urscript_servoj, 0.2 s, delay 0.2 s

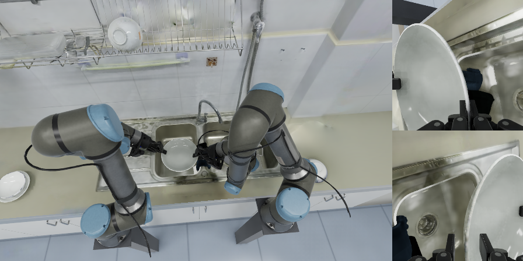R joints -36 -129 -146 47 103 -106, 336 -29 173, 17 68 -72, 18 69 70, 31. L joints -77 -111 -135 -48 50 -145, 382 153 167, -17 -68 -71, 17 69 -70, 5. Camera -175 3 1266, 53 -3 -85, -8 -100 -1
servoj([-0.6245, -2.2434, -2.5563, 0.8116, 1.8037, -1.8436]) # right
rq_move(165) # right
servoj([-1.3433, -1.9421, -2.3516, -0.8352, 0.8656, -2.5278]) # left
rq_move(241) # left

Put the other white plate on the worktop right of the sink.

servoj([-0.6156, -2.2665, -2.5413, 0.8201, 1.7977, -1.8367]) # right
rq_move(254) # right
rq_move(254) # left
